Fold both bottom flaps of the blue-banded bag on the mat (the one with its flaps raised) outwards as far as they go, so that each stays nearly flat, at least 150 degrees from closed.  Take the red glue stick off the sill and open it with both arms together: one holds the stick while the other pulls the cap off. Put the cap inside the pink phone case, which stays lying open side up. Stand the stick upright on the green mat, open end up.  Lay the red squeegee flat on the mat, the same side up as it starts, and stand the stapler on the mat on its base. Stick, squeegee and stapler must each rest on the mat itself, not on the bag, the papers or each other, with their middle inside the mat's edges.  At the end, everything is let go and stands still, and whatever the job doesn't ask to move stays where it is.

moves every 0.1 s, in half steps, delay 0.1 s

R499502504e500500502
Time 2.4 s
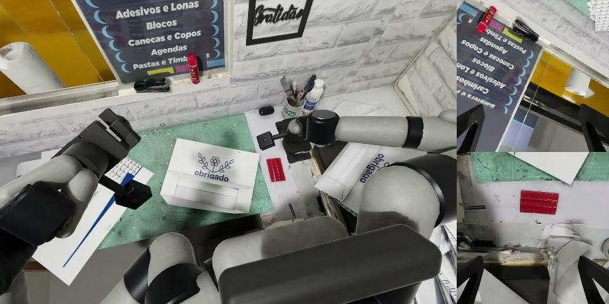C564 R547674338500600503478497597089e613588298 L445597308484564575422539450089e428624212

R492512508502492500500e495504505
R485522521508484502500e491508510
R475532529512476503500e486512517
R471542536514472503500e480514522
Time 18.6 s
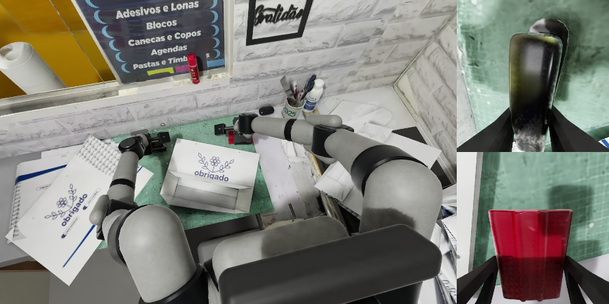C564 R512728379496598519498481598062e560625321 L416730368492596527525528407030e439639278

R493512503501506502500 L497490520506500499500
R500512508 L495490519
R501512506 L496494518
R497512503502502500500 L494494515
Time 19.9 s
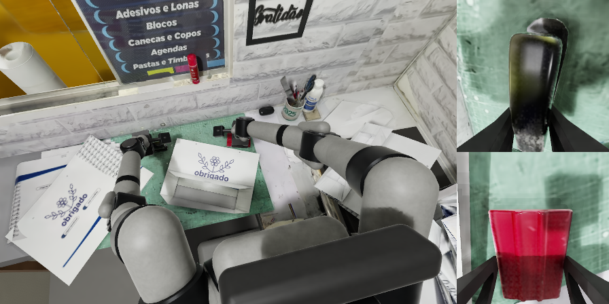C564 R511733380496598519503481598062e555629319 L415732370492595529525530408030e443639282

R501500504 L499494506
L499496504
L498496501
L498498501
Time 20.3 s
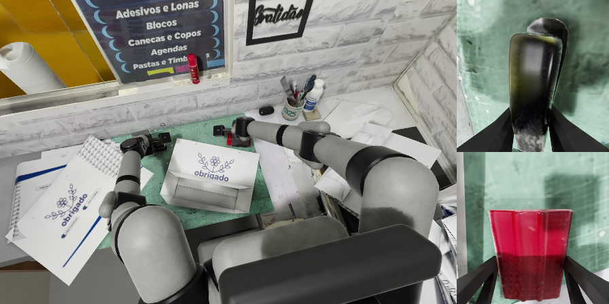C564 R511733380496598520503480598062e555629319 L415732370492595529525530408030e443639282

L500498502
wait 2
R500500500500502500517 L500498502500500500520
R500500500500502500517 L500498502500500500520
R498500500498500501511 L500498500500500502513
hold
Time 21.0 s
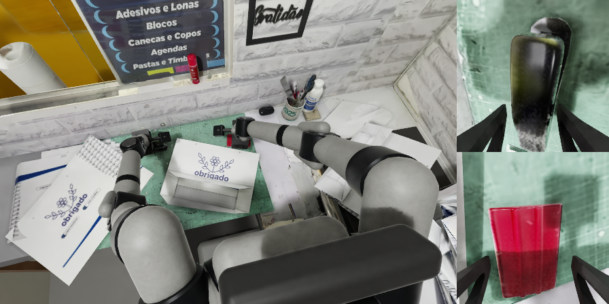C564 R511733380496598520503480598077e555629319 L415731371492595530525531408048e443639282

L502502499
L497506493
L499504496
R500494498 L504474491
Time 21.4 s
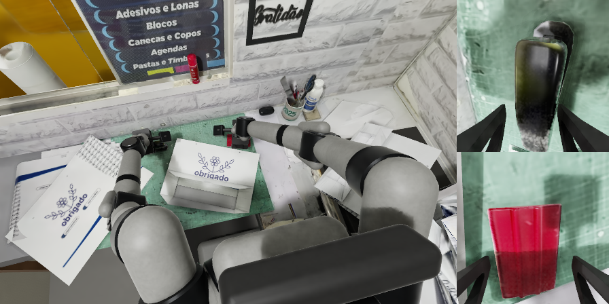C564 R511733380495598520503480598077e555629319 L416731371492595530525531408048e441638280

R501488496 L506444483
R501488496 L496454481
R509478498 L492460465
R512466493 L513456454498500500500
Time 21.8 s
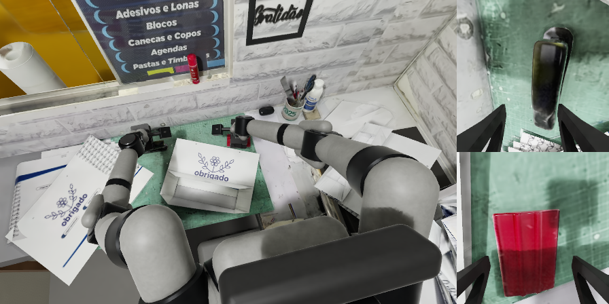C564 R510730379494598519503481598077e558627320 L416720369491595531525533409048e434636272

R510448494 L540464452500510498500
R515438495501498502500 L543482447500512500500
R518446500501496502500 L537500449498508501500
R525448498499494506500 L542502450500508500500
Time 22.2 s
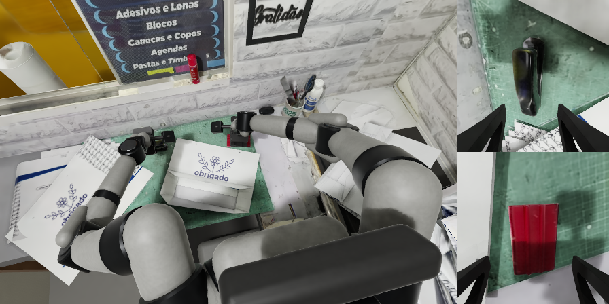C564 R509720377492598518502482598077e565622321 L425714362493594533518534408048e427632263

R525444489494492509500 L547494456504510501500
R526440488493490513500 L552494453502512500500
R527438492493490513500 L551498448500512500500
R527440488491488512500 L551494450502510500500
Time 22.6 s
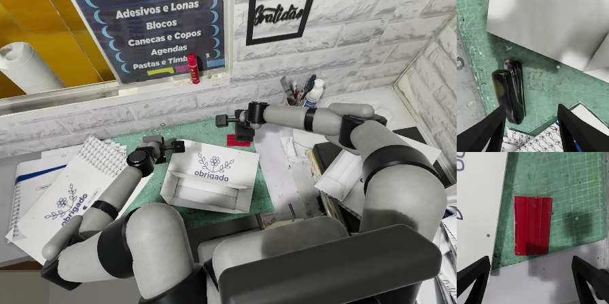C564 R512708376483597514498485599077e576614322 L435712354496593535511536407048e423630256

R526442486491488512500 L550492452502510500500
R524442485492488515500 L552494453502512500500
R525442483490488514500 L552494453504512501500
R524444485491490512500 L550492454504512501500
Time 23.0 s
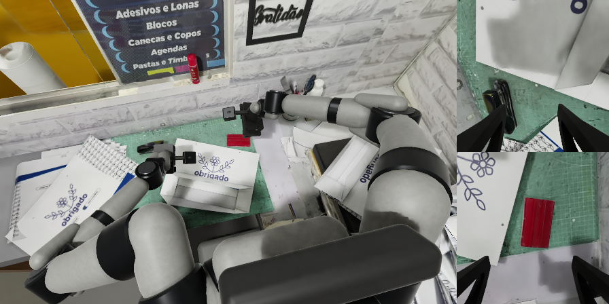C564 R515695372469595505489491599077e587604319 L449710344500593538503538407048e421626250

R524440487492490515500 L550494452502512500500
R520436484490488516500 L550492454503512503500
R524438487490490514500 L551492457503512503500
R520434492492490515500 L552492455504512501500
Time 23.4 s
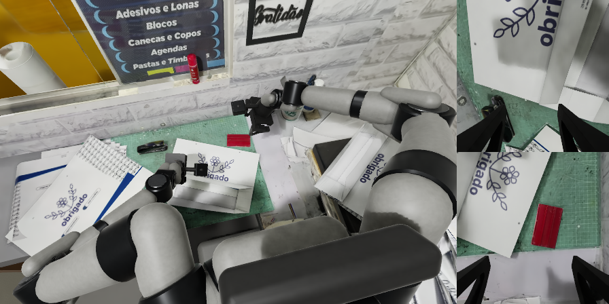C564 R519683369460591496481496598077e595597316 L460708335503592539494540408048e420624247

R517436488492490515500 L551490457504512501500
R517442488493490513500 L547492458502510500500
R514462493496494509500 L529494474e499486504
R510470494496496507500 L521494482502504500500e498484508
